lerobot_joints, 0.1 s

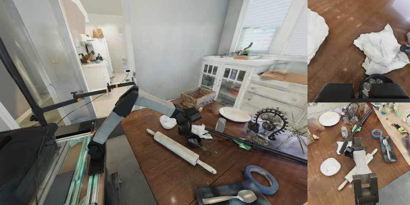R joints -12 130 103 -34 -27 -58, 526 -66 39, 50 35 -79, 75 -64 19, 3. Camera 184 -478 555, 27 84 -47, 95 -32 -3
{"j1.pos": -11.8, "j2.pos": 130.3, "j3.pos": 102.7, "j4.pos": -34.4, "j5.pos": -26.7, "j6.pos": -58.1, "grip.pos": 3}

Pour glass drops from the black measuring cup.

{"j1.pos": -12.1, "j2.pos": 125.2, "j3.pos": 102.3, "j4.pos": -34.8, "j5.pos": -26.5, "j6.pos": -58.6, "grip.pos": 0}
